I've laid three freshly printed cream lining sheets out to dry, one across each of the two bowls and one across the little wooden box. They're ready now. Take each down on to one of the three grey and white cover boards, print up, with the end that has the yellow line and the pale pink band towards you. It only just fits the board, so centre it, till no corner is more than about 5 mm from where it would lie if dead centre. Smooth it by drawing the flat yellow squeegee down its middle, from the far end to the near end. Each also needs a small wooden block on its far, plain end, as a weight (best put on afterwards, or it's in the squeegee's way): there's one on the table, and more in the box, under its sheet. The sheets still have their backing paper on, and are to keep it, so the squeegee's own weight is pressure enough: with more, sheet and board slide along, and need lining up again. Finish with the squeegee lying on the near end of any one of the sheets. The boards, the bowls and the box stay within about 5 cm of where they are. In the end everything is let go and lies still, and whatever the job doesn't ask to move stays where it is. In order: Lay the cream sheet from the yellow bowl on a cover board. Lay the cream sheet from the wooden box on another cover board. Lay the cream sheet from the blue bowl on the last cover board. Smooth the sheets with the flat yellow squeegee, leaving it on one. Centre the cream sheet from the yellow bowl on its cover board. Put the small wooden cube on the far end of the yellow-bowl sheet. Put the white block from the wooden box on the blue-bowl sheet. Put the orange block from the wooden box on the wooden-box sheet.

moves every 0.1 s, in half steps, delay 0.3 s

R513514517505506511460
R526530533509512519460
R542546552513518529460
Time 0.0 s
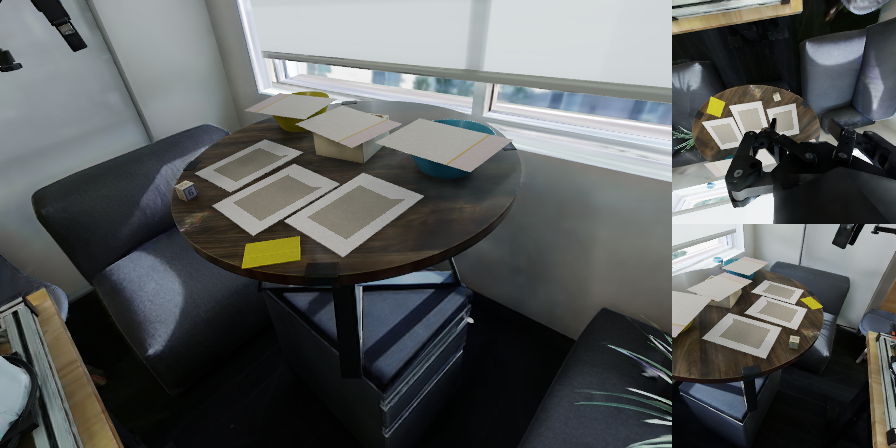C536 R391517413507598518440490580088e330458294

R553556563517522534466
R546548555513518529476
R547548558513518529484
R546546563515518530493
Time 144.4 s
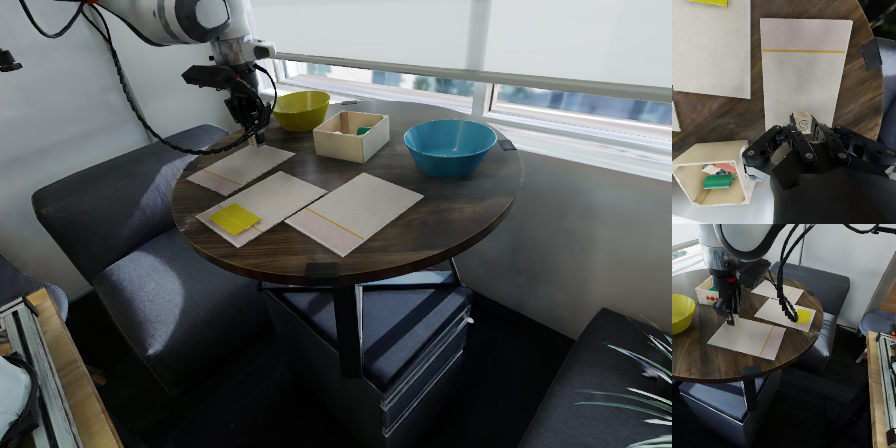C536 R439583456500600497420501561029e383470362

R506526519507500497490
R506528519506502499490
R506524516506502499490
R506518516506502499490
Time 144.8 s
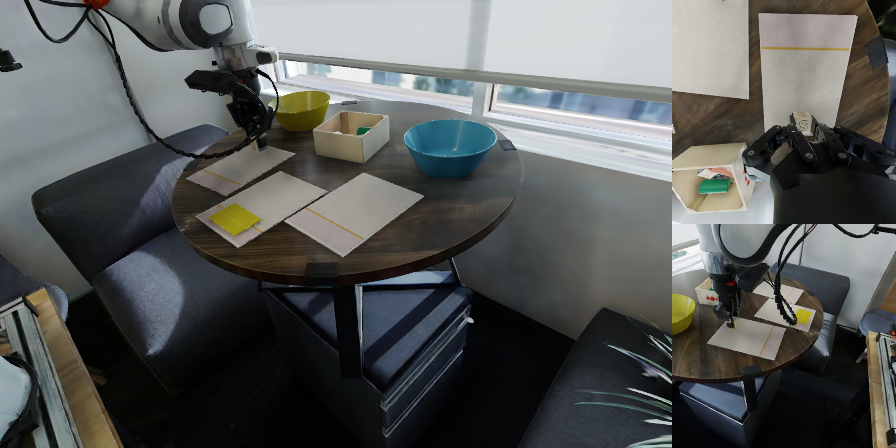C536 R440585457500600497420501561029e384472363

R504514518507500497490
R504510518507500497490
R504510518507500497490
R503510517506500499490
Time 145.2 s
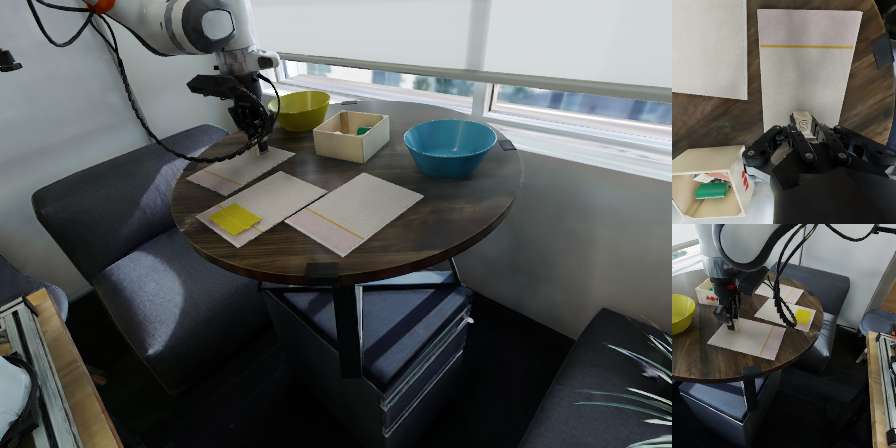C536 R440587456499600497421501561029e384472364

R501510513
R500508510
R500504507
R499500504
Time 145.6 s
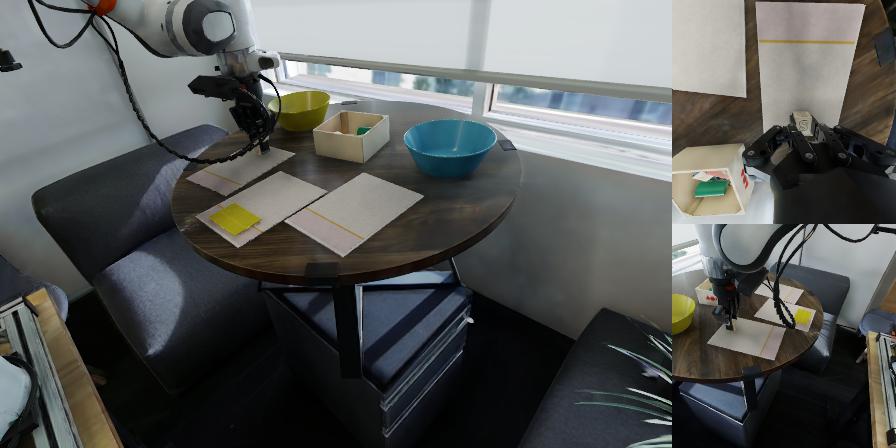C536 R440588458500600499421501561029e384473364

hold
hold
hold
R500498500500500500517
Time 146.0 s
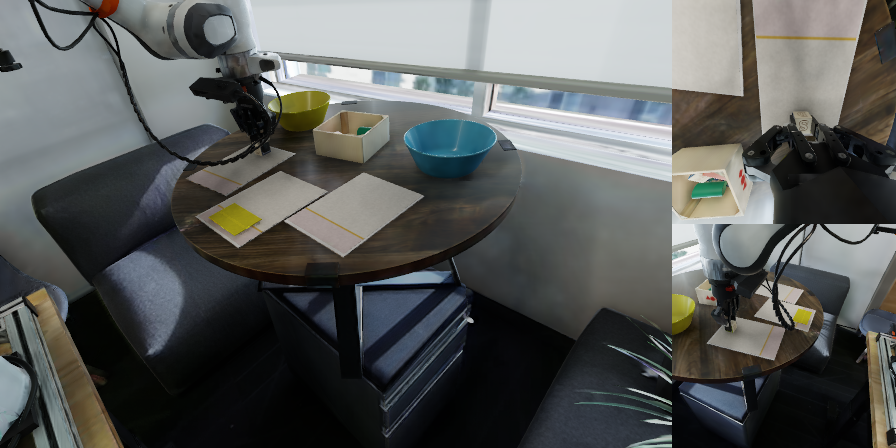C536 R440588459500600500421500561029e385473365

R501498498500500500517
R501498498500500500517
R501500498500500500510
hold
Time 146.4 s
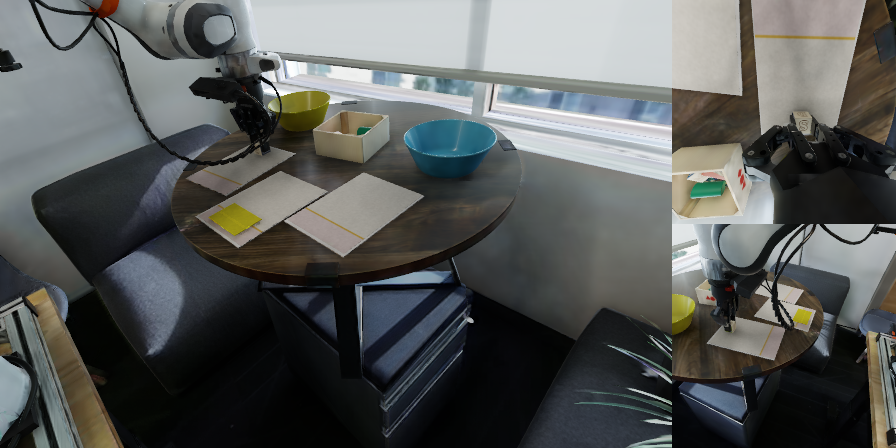C536 R440588459500600500420500561032e384473365

hold
hold
hold
hold
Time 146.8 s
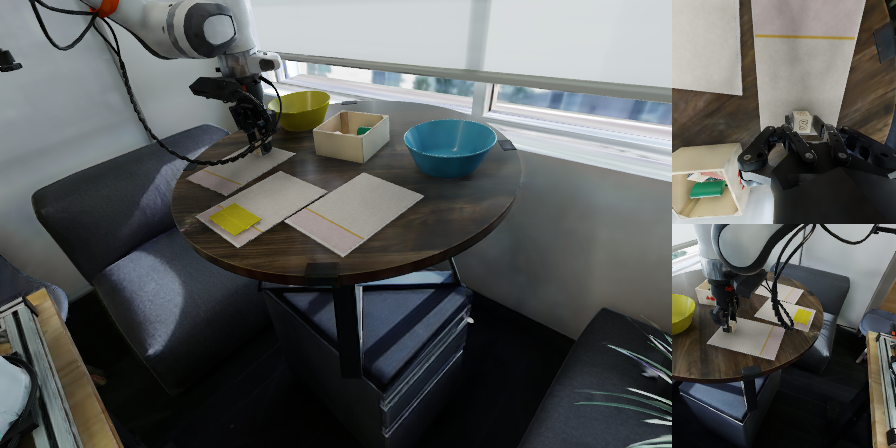C536 R441588459500600500420500561046e384473364

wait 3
R498466499
R498434499
R508400496501502498500
R513376489
R538396481502504497500
R561426477506506495500
R576458473507506493500
R586482473509506491500
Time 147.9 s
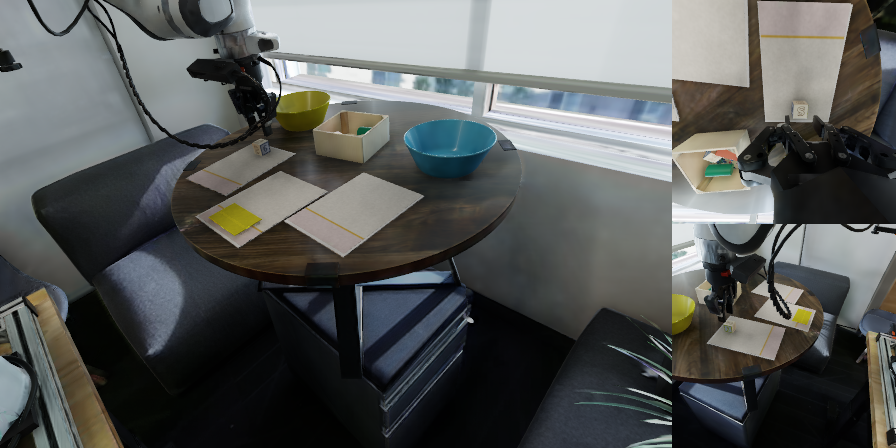C536 R443577461502600502421500561046e384471362

R590490481511506491500
R594494486513506489500
R565498492510504493500
R567502496510504493500
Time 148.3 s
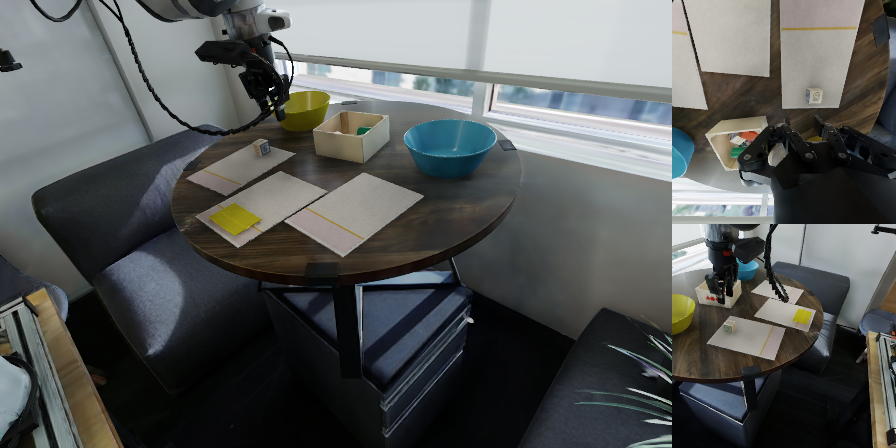C536 R455569458506600506423501564046e384469359

R573502498510506493500
R587500496511506491500
R568500497509504491500
R569500500509504491500
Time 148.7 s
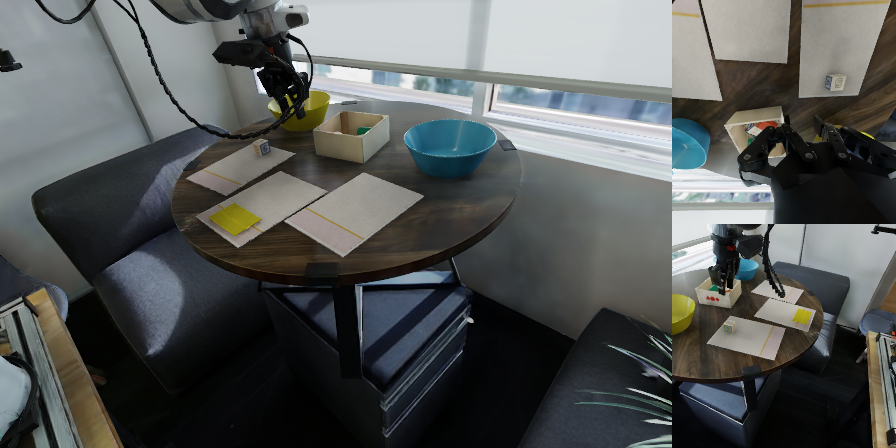C536 R466569455511599511425501566046e387470358

R562500503510504493500
R562498503509504494500
R559500500509504494500
R553500501506502495500
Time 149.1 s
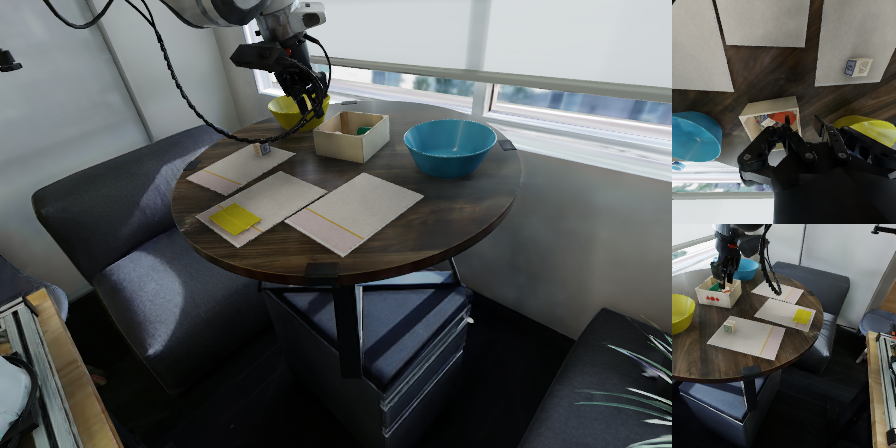C536 R478568454516597516427501568046e390471358

R544500504506502495500
R535500506505502496500
R530500507
R526498504
